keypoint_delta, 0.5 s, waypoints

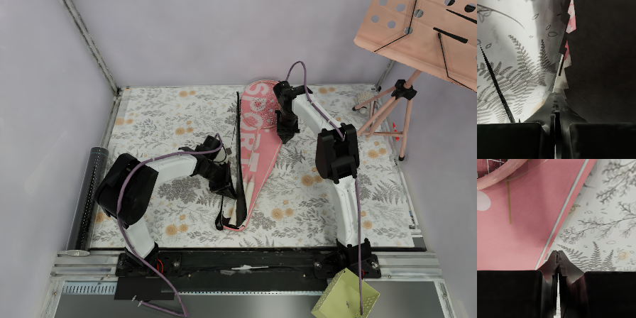R 149 921 625, -2 98 19, 100 2 -3, 0. L -40 926 405, 57 82 -1, 82 -57 -1, 0. Camera 955, -2 86 51, 100 3 0

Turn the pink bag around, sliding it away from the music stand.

R442518525461478547460481557 L519504495506494532500500523
